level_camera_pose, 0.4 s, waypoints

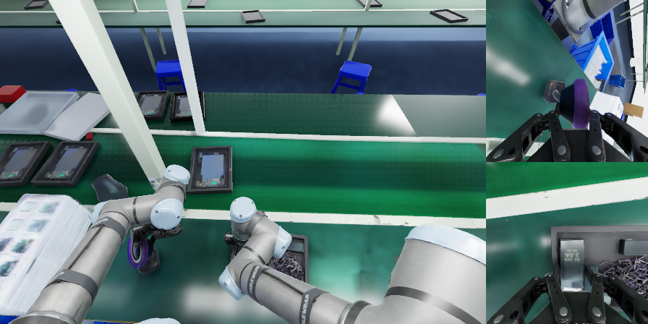R -13 915 334, 0 100 0, 99 0 -16, 61. L -357 800 308, -49 79 -37, -62 -62 -48, 52. Camera 965, -1 76 64, 100 2 0
R497729333500600500599500484061 L411700327451579463438438452052

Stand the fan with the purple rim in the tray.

R510714336500600500588500453047 L438692332451579463438438452012
